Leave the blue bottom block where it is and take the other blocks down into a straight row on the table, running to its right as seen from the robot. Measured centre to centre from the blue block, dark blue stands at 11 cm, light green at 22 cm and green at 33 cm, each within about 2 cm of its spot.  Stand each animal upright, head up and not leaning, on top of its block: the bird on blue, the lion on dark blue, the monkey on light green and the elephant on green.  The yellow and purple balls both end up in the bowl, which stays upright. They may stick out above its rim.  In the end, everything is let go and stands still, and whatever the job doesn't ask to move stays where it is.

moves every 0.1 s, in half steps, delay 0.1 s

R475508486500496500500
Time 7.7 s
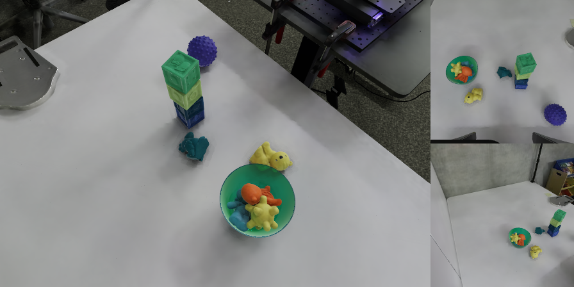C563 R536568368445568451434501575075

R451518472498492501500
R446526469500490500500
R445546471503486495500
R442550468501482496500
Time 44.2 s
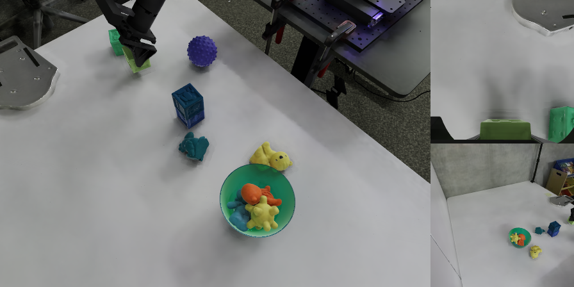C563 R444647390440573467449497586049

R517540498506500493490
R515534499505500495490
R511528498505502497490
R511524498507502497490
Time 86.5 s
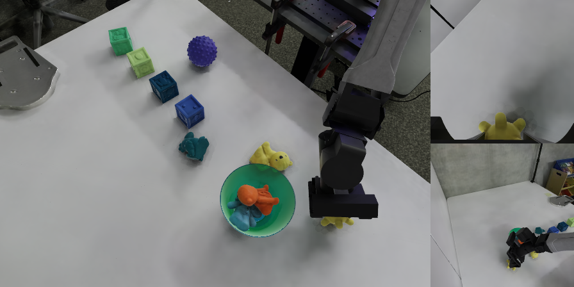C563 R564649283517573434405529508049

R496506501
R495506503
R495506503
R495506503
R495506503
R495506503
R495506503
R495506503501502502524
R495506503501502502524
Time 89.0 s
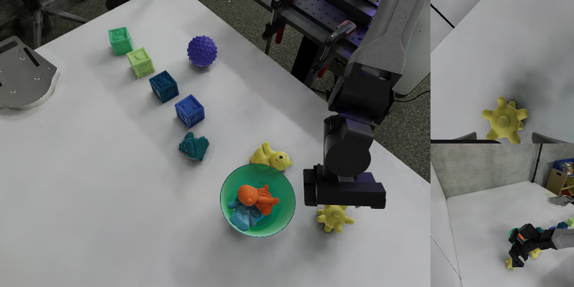C563 R562643287514576437404526510074

R501448502492498498500
R500446500492498498500
R500444500490498498500
R500444498490498498500
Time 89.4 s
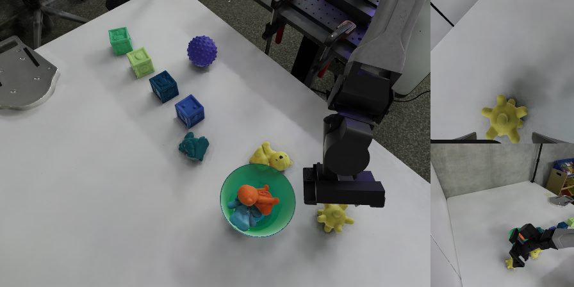C563 R562643288514577437404526511074

R499446494490498498500
R498456491490498498500
R501476494
R504496501
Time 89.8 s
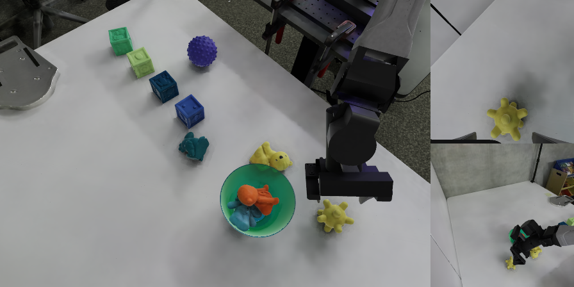C563 R562636287514574434404527509074

R505508503
R503508503
R500506500
R500506500
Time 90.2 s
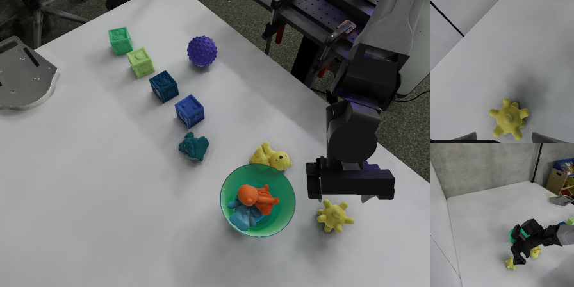C563 R562636287515573434404528508074

R500506500
R500506500
R500506500
R500506500
R500506500
R485480505505514503500
R467456511511528507500
R450438513514542510495
R434412501508552516495
R423398488501556521492
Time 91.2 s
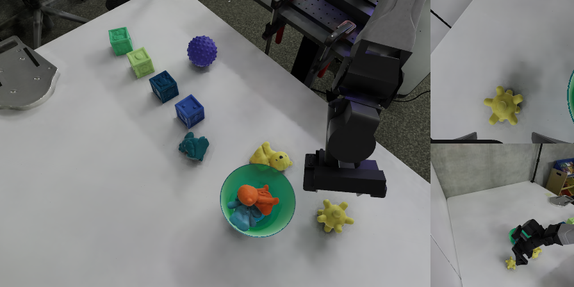C563 R561636292509580441406526521070

R417398486499558522492
R417414493499558522495
R418430501501558521496
R419442505501560521500
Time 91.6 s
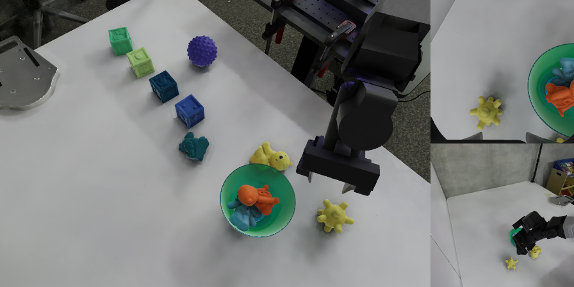C563 R552627293489583445412517544057

R419444503499560522500
R418450501496560524500
R419460501496560524500
R421476504496558524500
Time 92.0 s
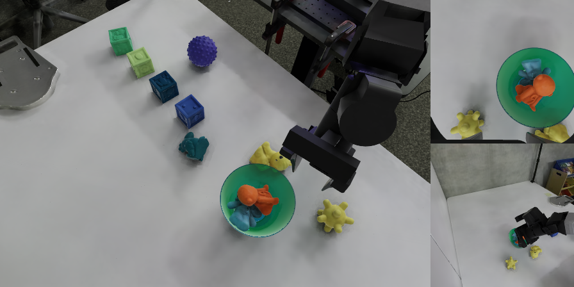C563 R543623294468582453425508565057

R427492505497552522500
R440508508498544516500
R451524507501536513500
R458530504502530511500
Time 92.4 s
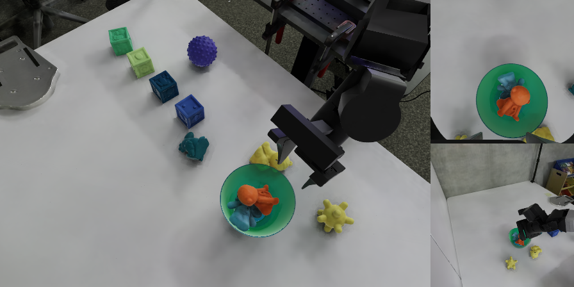C563 R534620295451578461440503580057

R463528499500526510500
R467524498500522510500
R468518497498520510500
R470518495498520510500
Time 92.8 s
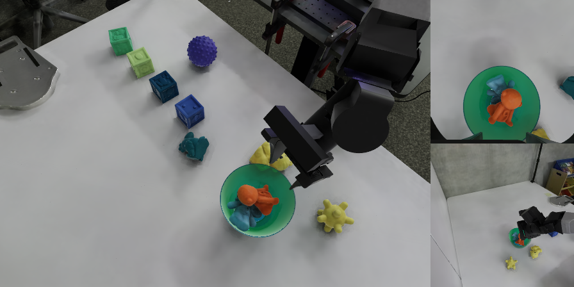C563 R531623296444576467448500585057

R470518495498518508500
R474518496498516508500
R480514497499512506500
R482512496499510504500
